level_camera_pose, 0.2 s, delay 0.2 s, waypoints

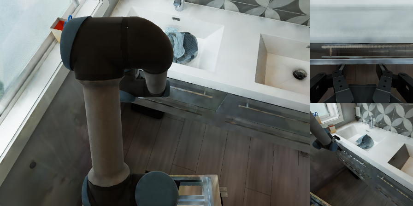R -111 935 589, 9 96 28, 95 1 -31, 55. Camera 814, -2 90 44, 100 2 0
R472734397509596528595501469055

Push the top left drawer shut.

R473734398509596528595501469055
